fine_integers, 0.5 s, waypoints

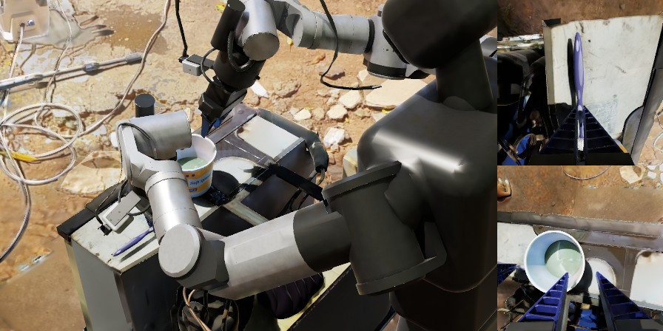R 539 2 120, 37 19 -91, 21 -97 -12, 44. L 488 213 16, 18 0 -98, 98 0 18, 10. Camera -329 793 1063, 51 -54 -67, -72 -69 0
53855,214,11990,-29085,-2695,-5961,4446,48835,21299,1594,21350,21254,1919,953

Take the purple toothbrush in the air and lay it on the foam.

53853,212,11825,-29117,-2702,-5942,4492,48900,21209,1430,21321,21262,1919,2830
